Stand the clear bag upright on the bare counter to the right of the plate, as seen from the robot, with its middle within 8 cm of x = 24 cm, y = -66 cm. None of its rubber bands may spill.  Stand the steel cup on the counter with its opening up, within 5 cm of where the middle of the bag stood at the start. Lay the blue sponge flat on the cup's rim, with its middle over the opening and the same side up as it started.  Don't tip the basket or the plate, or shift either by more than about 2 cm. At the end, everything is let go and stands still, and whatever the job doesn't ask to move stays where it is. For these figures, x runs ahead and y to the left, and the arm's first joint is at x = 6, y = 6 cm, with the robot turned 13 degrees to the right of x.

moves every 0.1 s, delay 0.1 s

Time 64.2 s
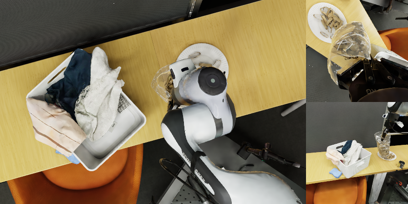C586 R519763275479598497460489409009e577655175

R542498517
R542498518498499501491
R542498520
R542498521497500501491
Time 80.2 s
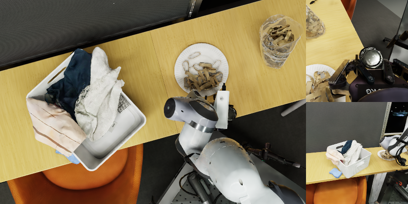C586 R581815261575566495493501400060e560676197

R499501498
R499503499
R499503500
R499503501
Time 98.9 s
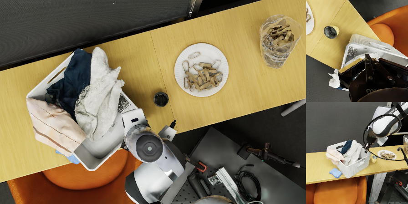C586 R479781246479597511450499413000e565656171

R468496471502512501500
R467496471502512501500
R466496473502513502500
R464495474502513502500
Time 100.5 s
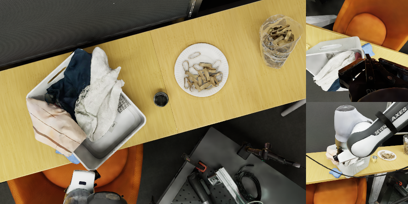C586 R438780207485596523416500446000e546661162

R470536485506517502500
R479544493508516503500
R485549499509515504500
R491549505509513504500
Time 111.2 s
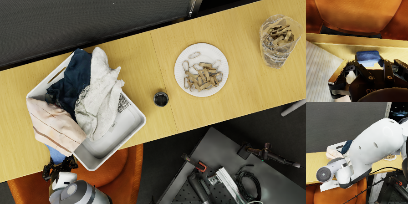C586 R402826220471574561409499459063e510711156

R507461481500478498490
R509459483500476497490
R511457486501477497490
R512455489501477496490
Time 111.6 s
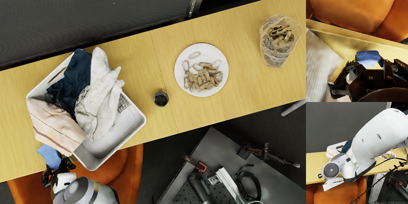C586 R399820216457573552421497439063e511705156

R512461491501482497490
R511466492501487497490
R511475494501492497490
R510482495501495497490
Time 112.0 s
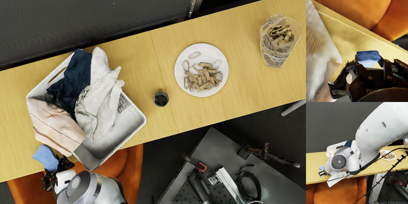C586 R400812214449573545432498426063e513700157

R509486495501497497490
R509487496500498498490
R508486496
R507486496
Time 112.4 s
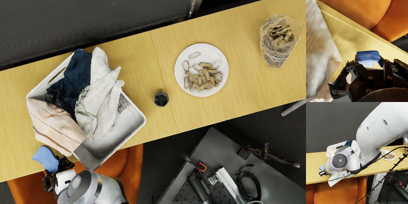C586 R400811214449574544434499425062e514698157

R507486497
R506489498
R504494499
R503499500
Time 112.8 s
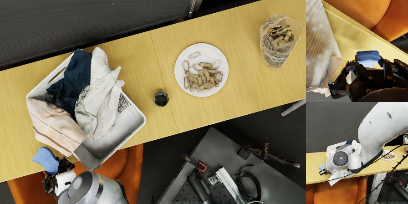C586 R402808213449574543435499424062e515695157

R501502501
R499503502
R498502502
R497501503
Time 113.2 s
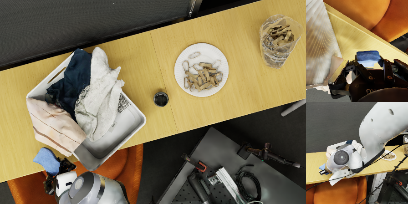C586 R403807213449575542435499424062e516694157

R497501503
R497501502
R497501502
R496501501
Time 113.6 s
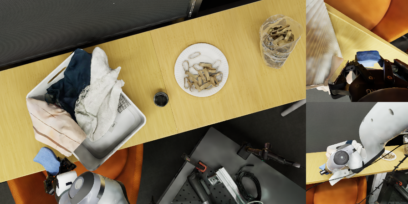C586 R403808213449575543435500424062e516694157

R496501501
R496501500
R497501500
R497502500
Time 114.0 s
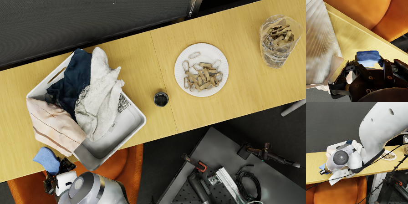C586 R403807213449575543435499424062e516694157

R498502500
R499502500
hold
hold
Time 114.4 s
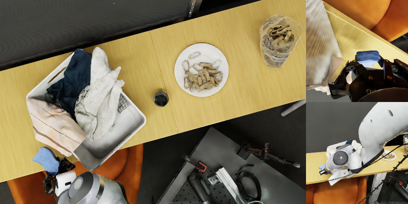C586 R402808213449575543435499424062e516694157

hold
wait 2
R502495499500499499490
R504491497500498498490
R508480492499495496490
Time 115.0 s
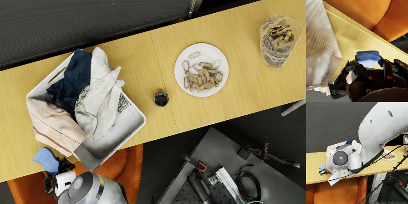C586 R402808213449575543435500424062e516694157

R513470487497493494490
R520459483496491493490
R527452481496490491490
R532449478496489490490
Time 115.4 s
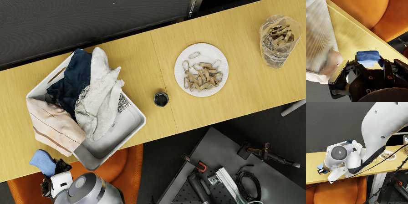C586 R401802211449577538440501420062e520689162

R535450475496488489490
R537452473496488489490
R538454473496487489490
R542457477497487489490
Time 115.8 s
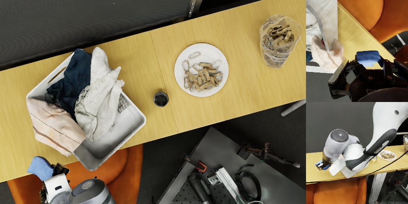C586 R405788207452582530450502414062e531678169

R545459482497487489490
R551465492498489490490
R554470501498490491490
R557479510499492493490
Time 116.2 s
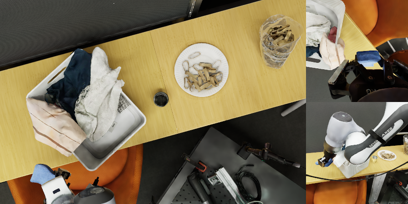C586 R413777203456587521460502408062e542669172

R557486516499493494490
R557492520500495495490
R556495522500496495490
R553496522501496496490
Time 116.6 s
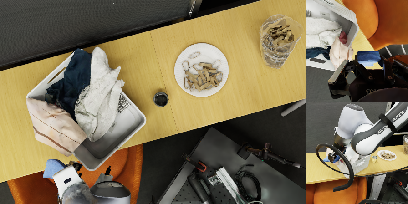C586 R426773210459590516466501406062e551663174

R551495522501496496490
R551495522501496497490
R549494521501497497490
R550495522501497497490
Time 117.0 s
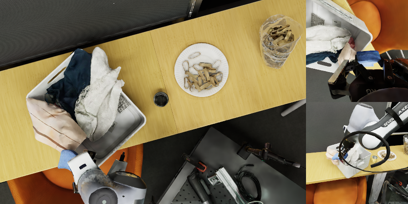C586 R438774218461591513470501405062e559660175

R550495523501497497490
R549495522502497497490
R549495523502497496490
R549495523502497496490
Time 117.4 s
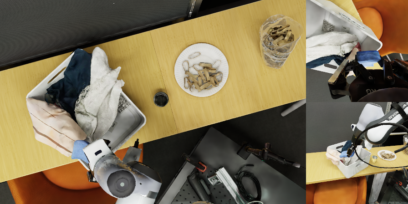C586 R450773227462592511473500404062e565658176

R548495522501497496490
R548495523501497496490
R548496523501497496490
R547496523502497495490
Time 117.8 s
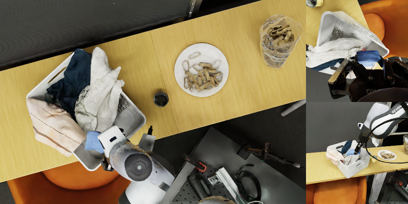C586 R462773236463593509476500403062e571657177

R547496523502497495490
R547496523501497495490
R546496522501497496490
R546496523501497496490
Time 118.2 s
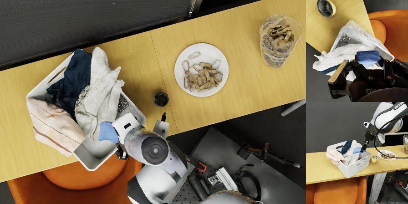C586 R474773244465593507479500402062e575656177

R546496524501497496490
R545496523501497495490
R544495524501497495490
R543494525501497496490
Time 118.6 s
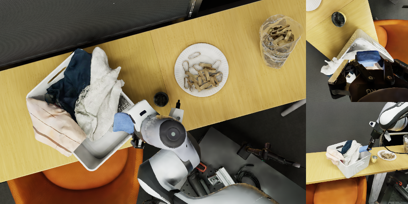C586 R486774252467594505483499402062e580655177

R541493526501497496490
R541493527501498496490
R541494528501498496490
R540497528500497497490
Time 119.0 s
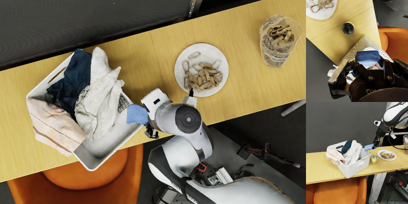C586 R497774260469595504486500401062e583656178

R540499529500497498490
R537508529500497502490
R534515528500497506490
R526527524500498511490
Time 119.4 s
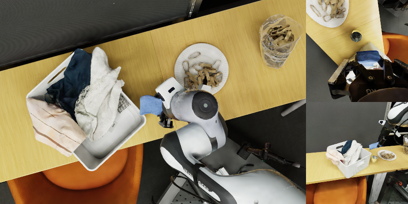C586 R509774268470595504489500401062e587657180

R519535523501499515490
R509542519502499519490
R502546513503500521490
R496548508503500522490
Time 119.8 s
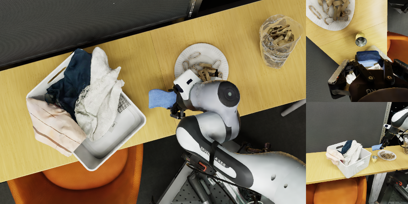C586 R516784274458591502491498400062e595663189

R493547505503501523490
R491544504503501521490
R491541504503501519490
R491536504503502514490
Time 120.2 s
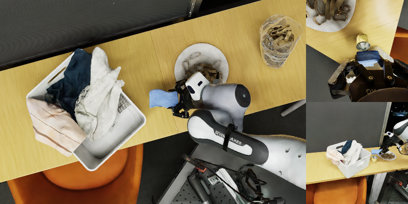C586 R516799275441581503492498400062e609676200

R492532505503502509490
R493524506503501505490
R495518507503501502490
R498512507
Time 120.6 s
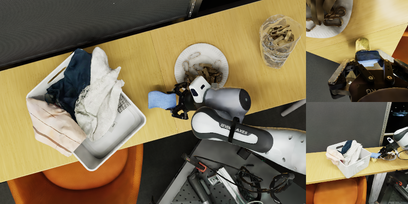C586 R514809274433574504491497400062e617689207

R500509507503500499490
R500506506503500498490
R500504506503500498490
R500503505503500497527
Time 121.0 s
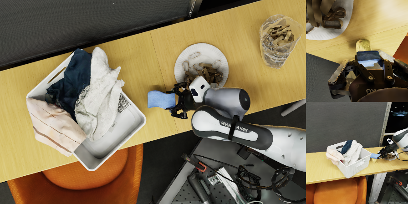C586 R514811275432573504490497401062e618693208

R501503505503500497527
R501503504503500497527
R502503504503500497518
R502503503502500497509
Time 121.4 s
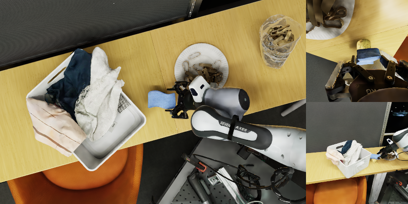C586 R514812275432573505491498400085e617693208

R501501502
R503497501
R505493500
R510484499
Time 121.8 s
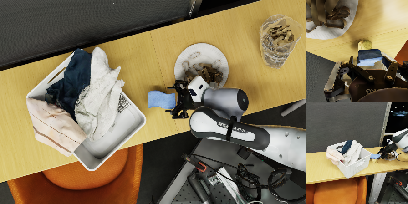C586 R514812276433574506491500400089e617693208

R515475497
R517464496498501495500
R518456492497500491500
R517450487496499486500
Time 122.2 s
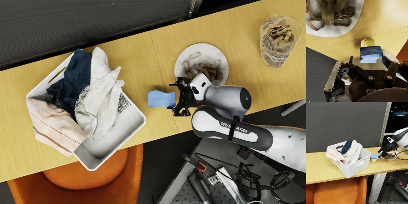C586 R516808279434574508490502401089e616689206

R516447484495499481500
R516449483495500479500
R515452483496500477500
R516463484497501480500
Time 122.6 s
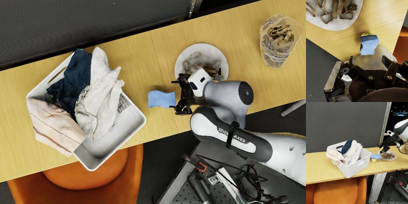C586 R517793279443582506491501400089e608675199

R517474486497501483500
R517486487497501489500
R516496488497501493500
R514503489496501496500
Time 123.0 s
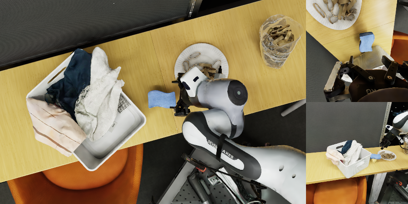C586 R518784278455589506491503400089e598664190

R512506489496501497500
R509505489496501498500
R507504489496501498500
R505502490497500498500
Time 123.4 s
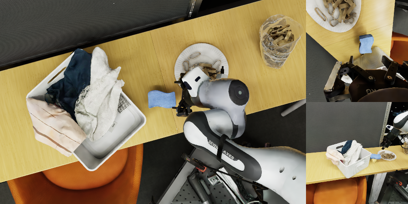C586 R520785278456590505491501400089e598663190

R504500493
R504499496
R503498498
R502499500
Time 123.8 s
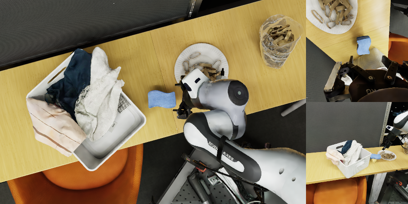C586 R521785276458591503491499400089e598663189

hold
hold
hold
hold
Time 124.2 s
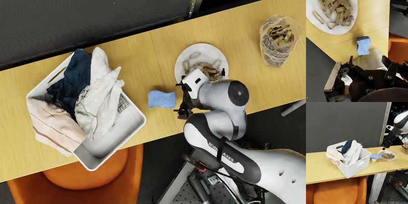C586 R522785275458591503491500400089e597662188

hold
hold
hold
hold
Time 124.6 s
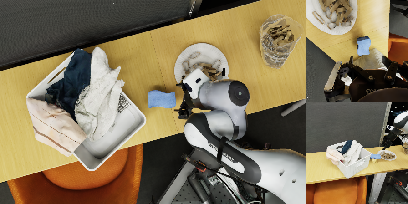C586 R522785275458591504490499400089e597662188

hold
hold
hold
hold
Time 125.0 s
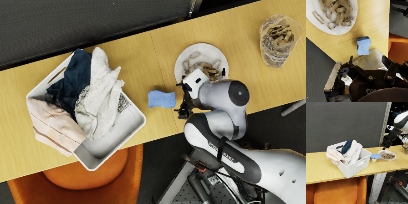C586 R522785275458591504490499400089e597662188

hold
hold
hold
hold
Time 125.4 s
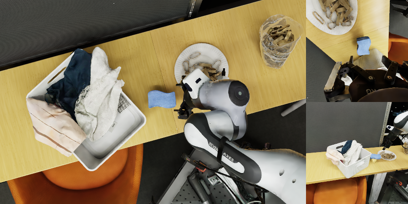C586 R522785275458591504490499400089e597662188

done
